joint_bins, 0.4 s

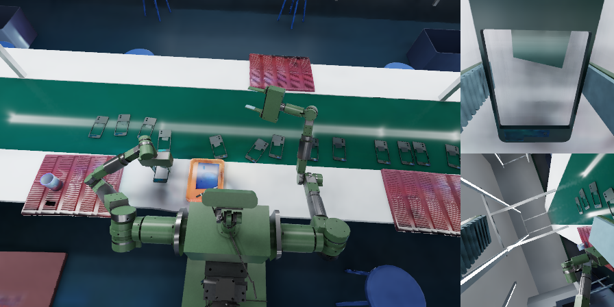R joints 155 -88 -91 -77 74 81 75, 607 -67 383, 35 93 -7, -34 6 -94, 86. L joints -130 -50 136 -132 -67 115 -73, 374 367 49, -1 -5 -100, 3 -100 5, 74. Camera -193 2 1247, 50 1 -87, 5 -100 2

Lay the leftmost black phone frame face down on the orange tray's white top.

128 128 128 128 128 128 128 253 130 134 132 120 131 129 126 172
